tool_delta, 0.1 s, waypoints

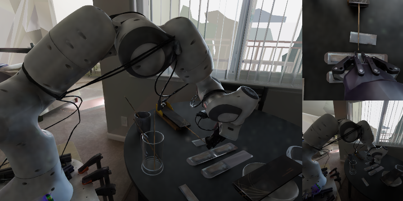R 293 528 687, -16 93 34, 90 -1 44, 24. Camera 562, 0 39 92, 100 -1 0

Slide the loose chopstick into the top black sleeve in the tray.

R495498504501498499499
